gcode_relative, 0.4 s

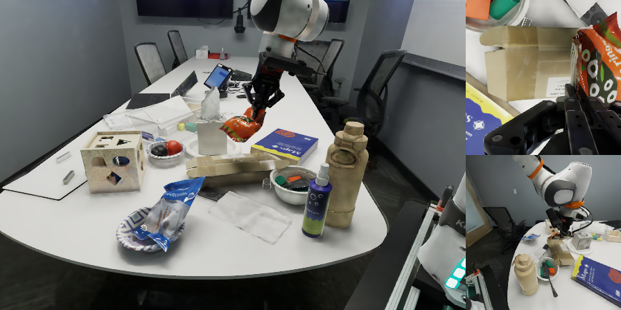R 547 -53 216, 12 19 -97, 54 81 23, 4. Camera 71 567 467, 60 -66 -44, -73 -68 3

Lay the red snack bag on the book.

G91 G1 X3.4 Y-56.9 Z-0.4 A0.0 B0.0 C0.0 S0.0
